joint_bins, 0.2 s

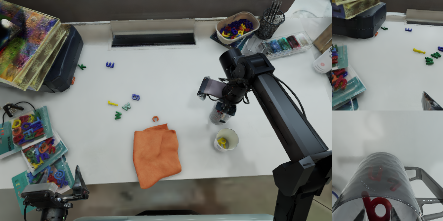R joints 13 126 119 -80 -1 -50, 423 -205 89, 2 2 -100, 89 -46 1, 23. L joints 3 3 1 -8 -1 -1, 241 306 117, 98 3 -20, 3 -100 3, 88. Camera 158 11 755, 37 -3 -93, -6 -100 0

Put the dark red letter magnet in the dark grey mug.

128 128 125 131 128 129 102 128 128 128 128 128 128 255
